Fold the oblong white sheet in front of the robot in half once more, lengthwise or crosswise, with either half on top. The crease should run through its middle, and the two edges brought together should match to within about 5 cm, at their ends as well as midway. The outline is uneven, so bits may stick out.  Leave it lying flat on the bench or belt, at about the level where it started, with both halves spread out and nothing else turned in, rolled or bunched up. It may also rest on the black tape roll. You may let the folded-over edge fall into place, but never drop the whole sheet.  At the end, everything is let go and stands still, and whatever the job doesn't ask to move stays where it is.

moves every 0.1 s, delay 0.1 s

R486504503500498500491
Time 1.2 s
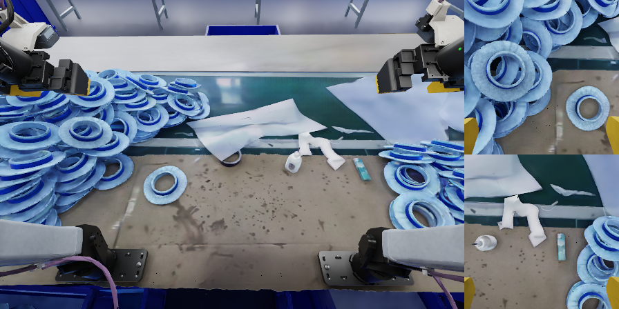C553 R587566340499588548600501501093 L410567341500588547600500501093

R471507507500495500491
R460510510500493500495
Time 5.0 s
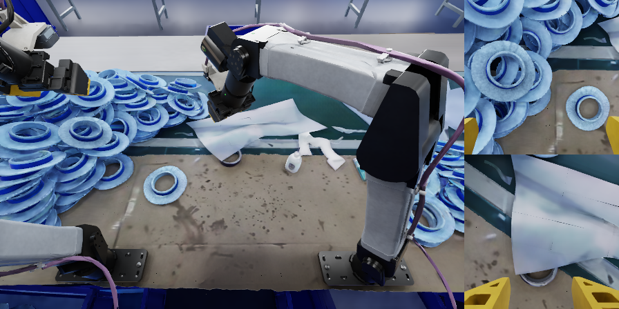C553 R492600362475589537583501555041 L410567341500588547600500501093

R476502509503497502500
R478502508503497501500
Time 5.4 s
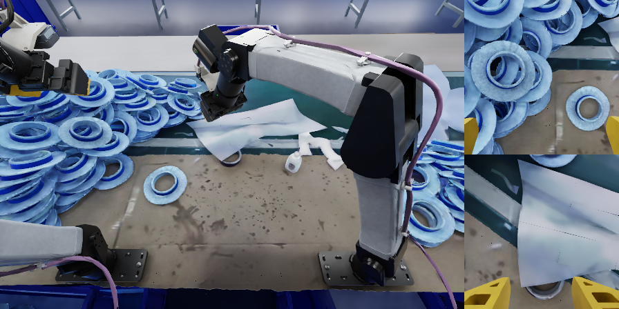C553 R487602364473589538582501557041 L410567341500588547600500501093

R484501505503498501500
R483500507503498501500
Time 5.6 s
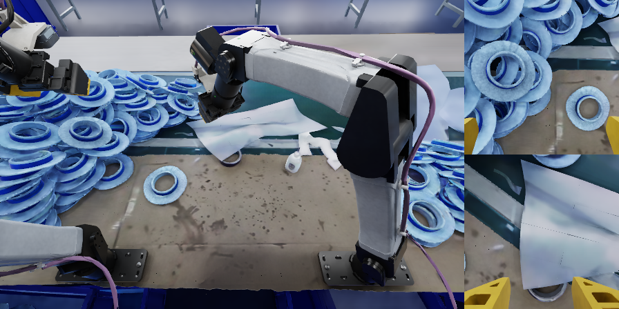C553 R486603364473589537582501557041 L410567341500588547600500501093

R483501507503498501500
R486500505503498501500
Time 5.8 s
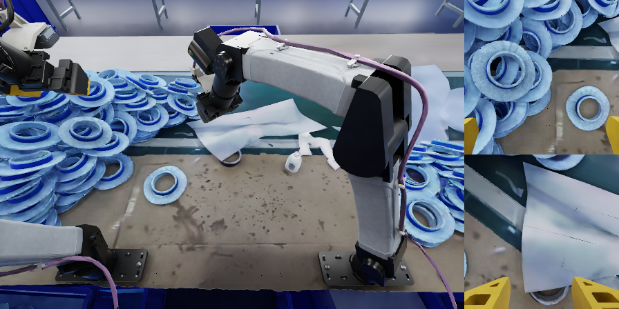C553 R485603364473589538582501558041 L410567341500588547600500501093

R490500503502498501500
R491499503
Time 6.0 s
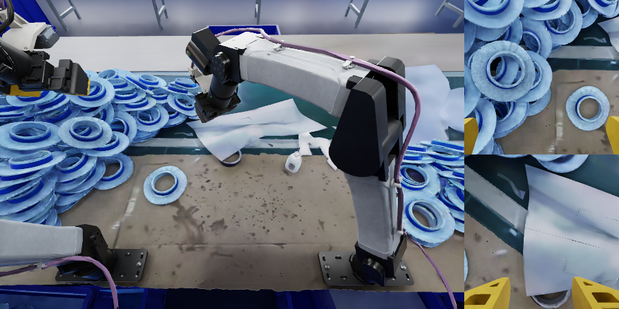C553 R484603364472589537581501558041 L410567341500588547600500501093

R492499504
R492498504502498501500
R492499504
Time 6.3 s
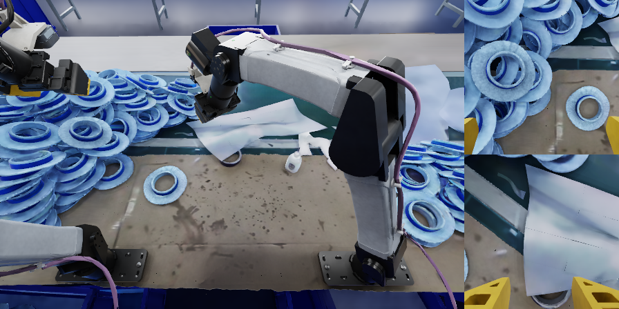C553 R484603364472588537581501558041 L410567341500588547600500501093

R493499503
R495499501
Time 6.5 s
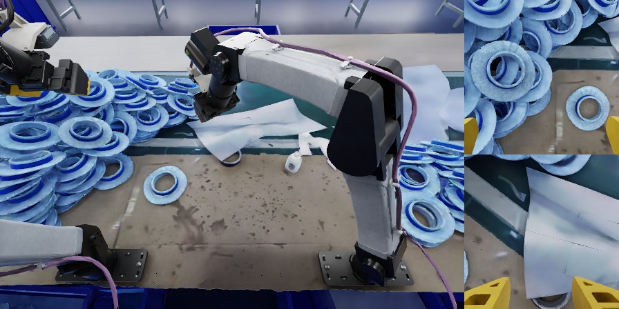C553 R483603365472588538581501559041 L410567341500588547600500501093

R496499500
R498499501
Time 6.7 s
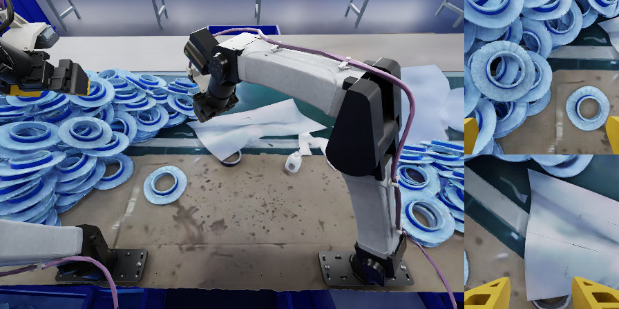C553 R482603365471588538581500559041 L410567341500588547600500501093

R499499501
hold
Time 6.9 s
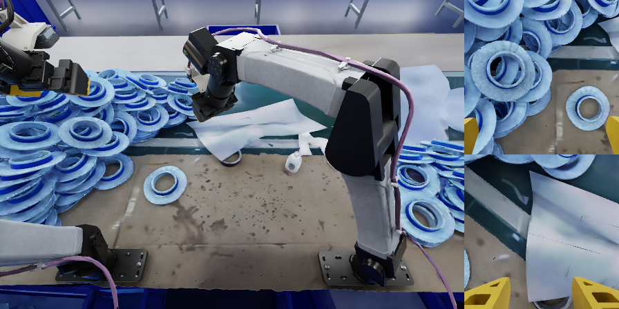C553 R482603365471588539580500560041 L410567341500588547600500501093

hold
hold
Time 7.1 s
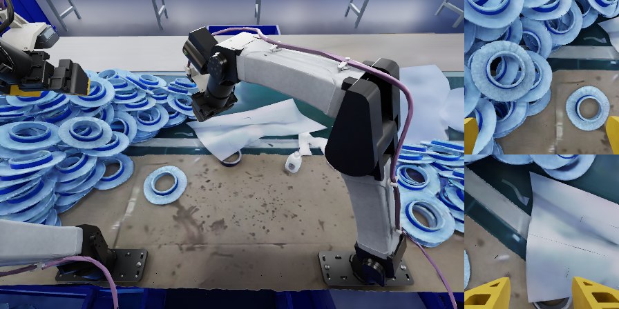C553 R481603365471587539580500560041 L410567341500588547600500501093

hold
R498515499
R494530499
R493540498
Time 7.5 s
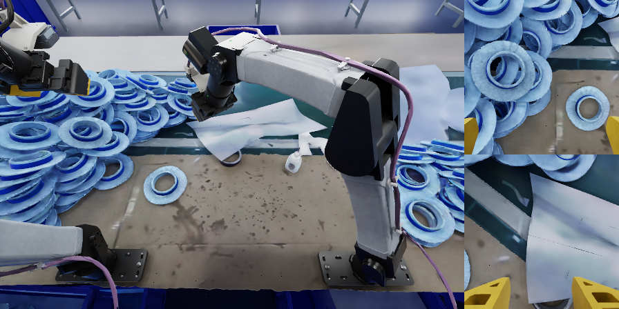C553 R481603366470587539580501560041 L410567341500588547600500501093

R493550496499501498500
R492551497
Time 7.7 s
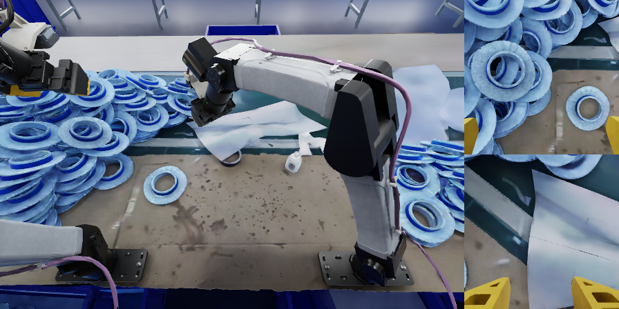C553 R480609365470587538580501560041 L410567341500588547600500501093

R492546499
R494543501501504501500
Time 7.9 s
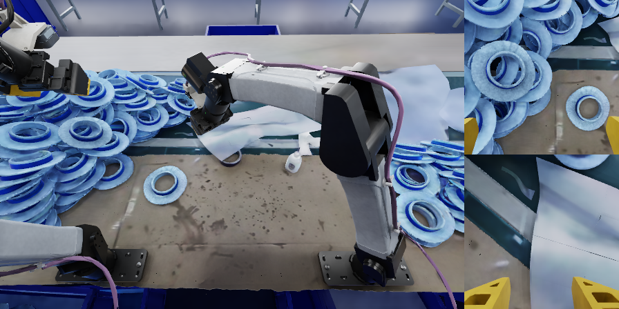C553 R478617364471588537579500561041 L410567341500588547600500501093

R495538502501504501500
R497534501501504501500
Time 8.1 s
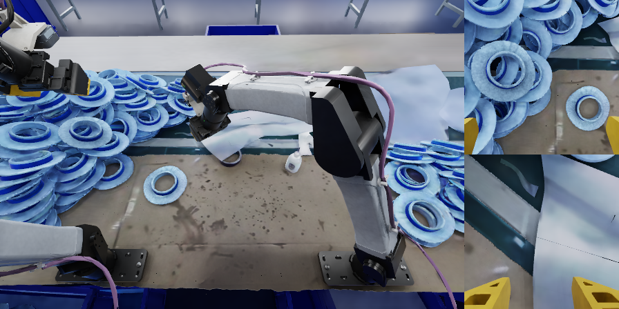C553 R477623364471588538579500561041 L410567341500588547600500501093

R498528500501504500500
R500525499500503500500
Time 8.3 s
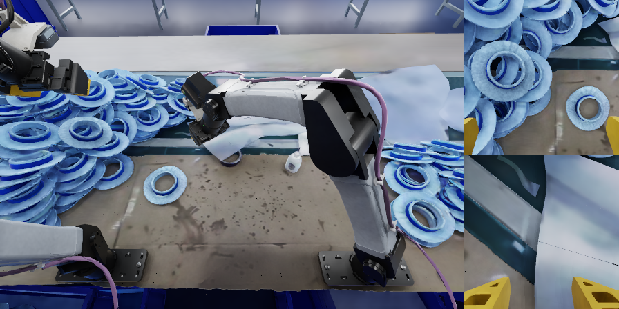C553 R475627365470587538579501561041 L410567341500588547600500501093

R502523499500503499500
R504522498499503499500
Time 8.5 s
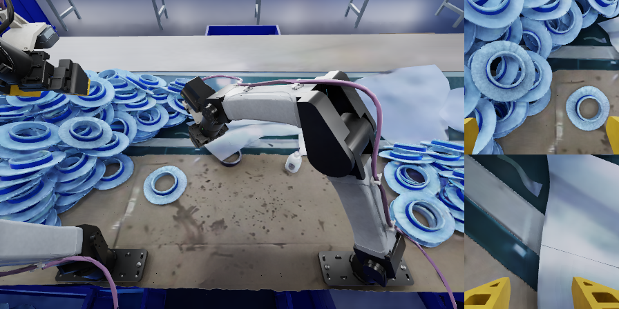C553 R474629365469587539579501561041 L410567341500588547600500501093

R506519497499503498500
R507519496499503498500
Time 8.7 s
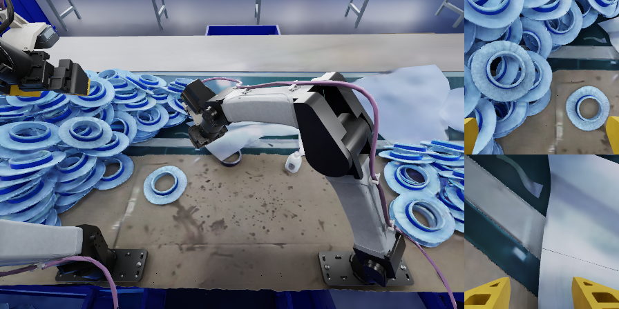C553 R474631365469587539580501561041 L410567341500588547600500501093

R507518496499503498500
R507520496499503498500
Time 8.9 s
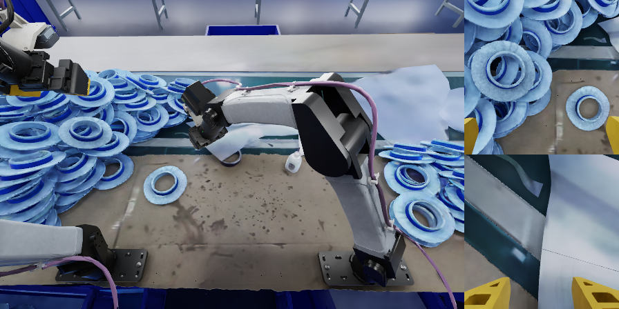C553 R474632365469586540580501560041 L410567341500588547600500501093

R507521496498503498500
R507520496498503498500
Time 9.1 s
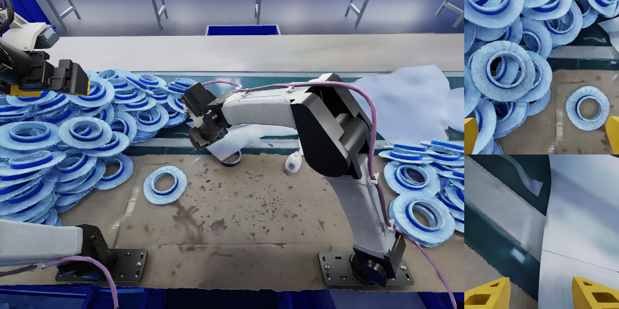C553 R474633365469586540580501560041 L410567341500588547600500501093

R507517496498503497500
R507514495498502498500
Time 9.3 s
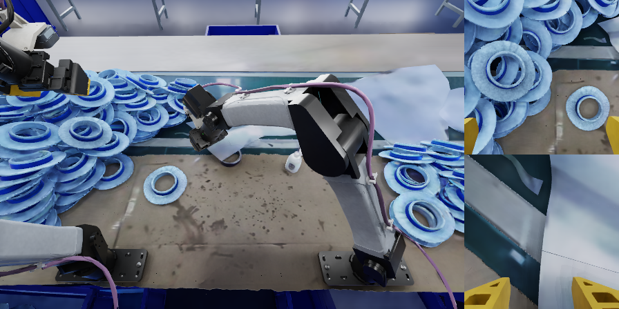C553 R474635365469586540580501560041 L410567341500588547600500501093

R507512495498502498500
R507511496499502498500
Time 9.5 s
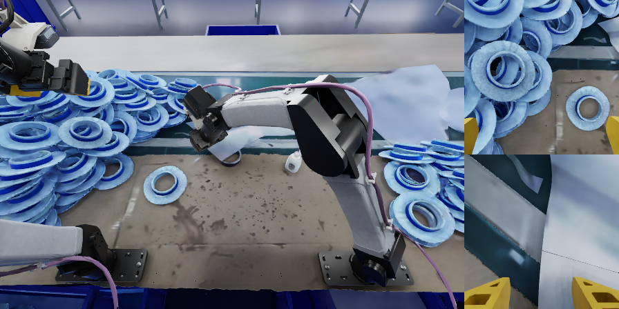C553 R474635365469586540580501560041 L410567341500588547600500501093

R508511495498502498500
R507509496499502498500
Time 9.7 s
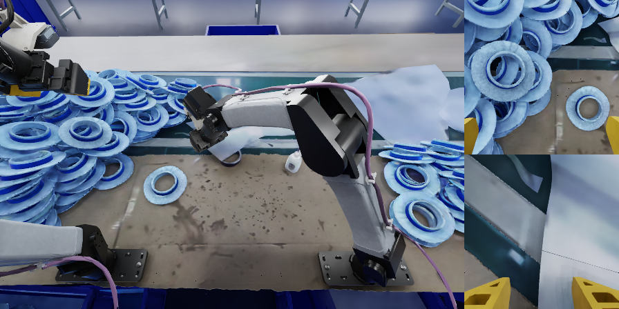C553 R474636365470587539580501560041 L410567341500588547600500501093

R504504498
hold
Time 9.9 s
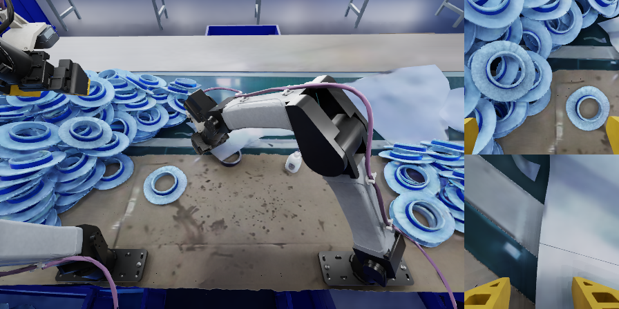C553 R475638364471588539581500559041 L410567341500588547600500501093

hold
hold
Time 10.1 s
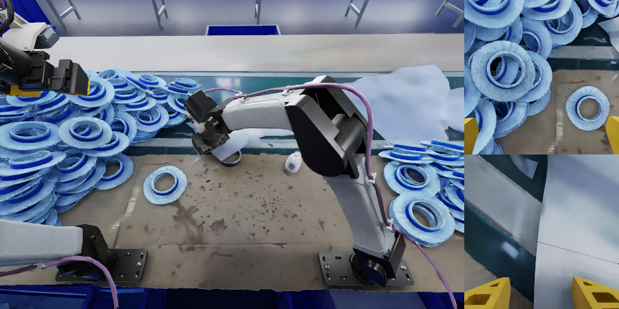C553 R476638364471587539581500559041 L410567341500588547600500501093

hold
hold
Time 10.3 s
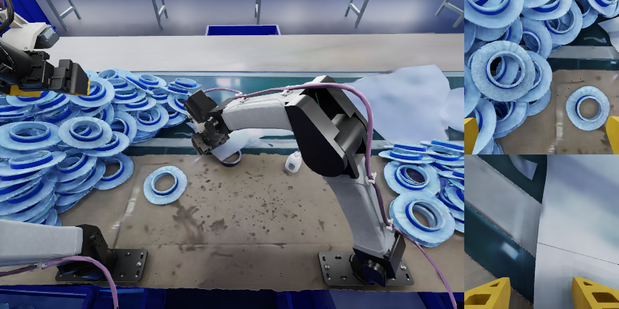C553 R476638364471587539581500559041 L410567341500588547600500501093

R500498500500500500460
R500498500500500500460
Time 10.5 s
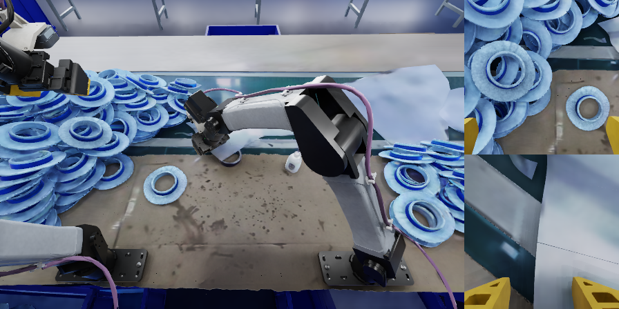C553 R476638364472587539581500559030 L410567341500588547600500501093

R500498500500500500482
R500499500500500500493
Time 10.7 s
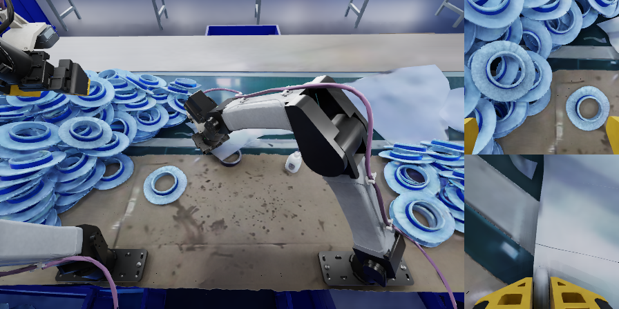C553 R476638364472587539581500559008 L410567341500588547600500501093

R500498500500500500493
R500498500500500500493
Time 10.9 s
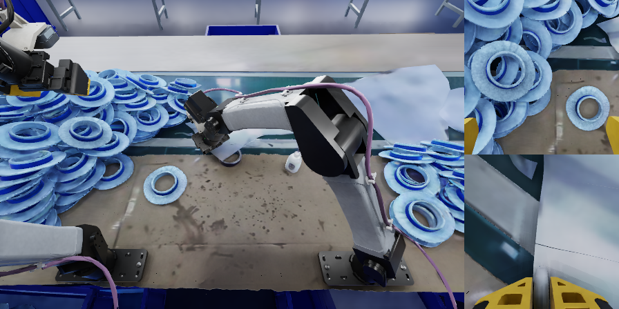C553 R476638364472587539581500559008 L410567341500588547600500501093

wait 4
R501496500496500507493
R502493500492500514493
R502490501489500521493
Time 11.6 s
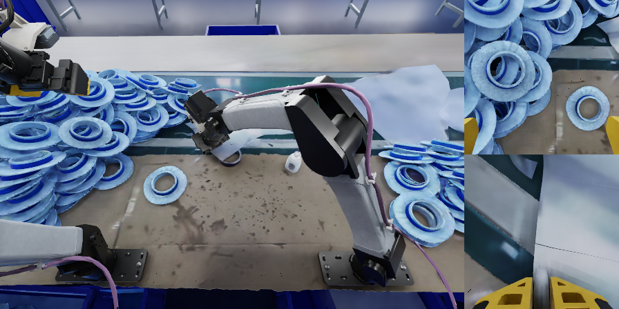C553 R476639364471588538581501559008 L410567341500588547600500501093

R502481503488500526493
R502476505488500528493
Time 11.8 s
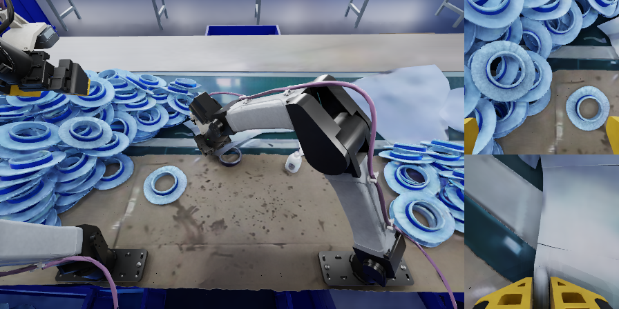C553 R476640363464587533581511558008 L410567341500588547600500501093

R500473504488499529493
R497471503488498530493
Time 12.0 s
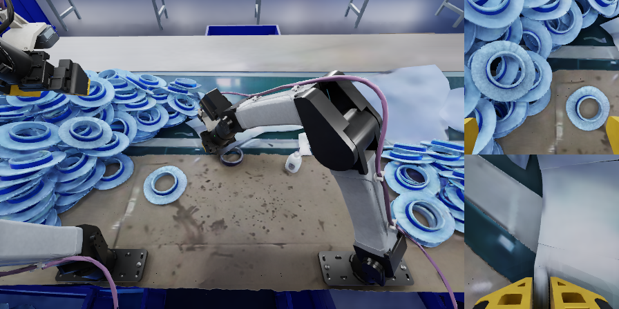C553 R478640364456585528580523555008 L410567341500588547600500501093

R496469502489497531493
R497467503489496532493
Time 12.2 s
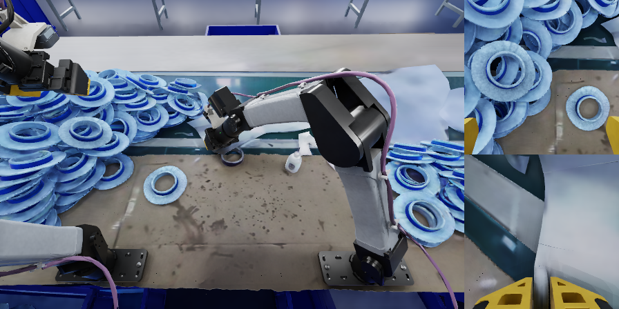C553 R479639364446581523577536552008 L410567341500588547600500501093

R498466503490496532493
R500464504490496532493
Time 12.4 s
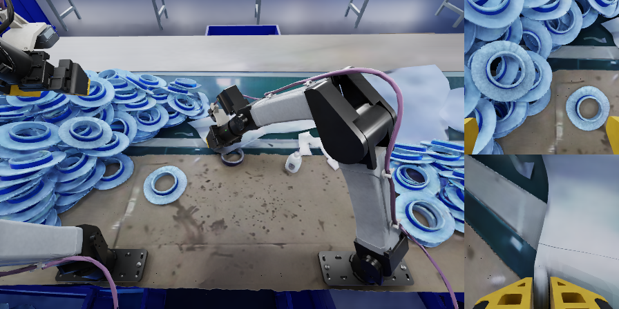C553 R480637365437575518572549549008 L410567341500588547600500501093

R501462503491496532493
R503459504492496533493
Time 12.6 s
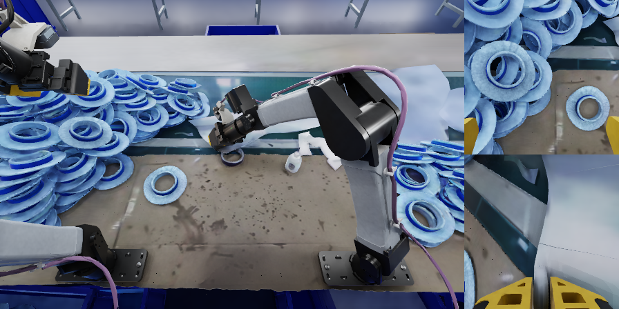C553 R481636366428568514566560545008 L410567341500588547600500501093

R505456505493496533493
R507451507494496534493
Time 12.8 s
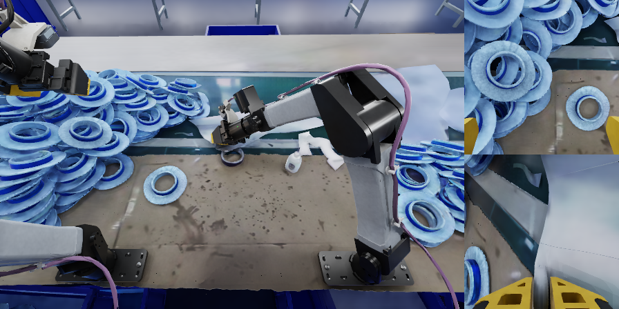C553 R482635366420559511558571540008 L410567341500588547600500501093

R509447509495496534493
R515441511496496534493
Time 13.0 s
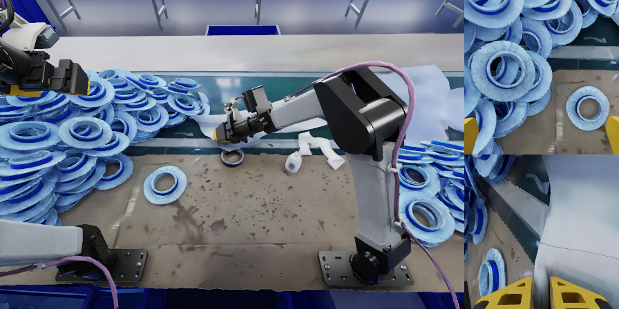C553 R484631368413549510549580535008 L410567341500588547600500501093

R520437512497495534493
R530431516499496528493
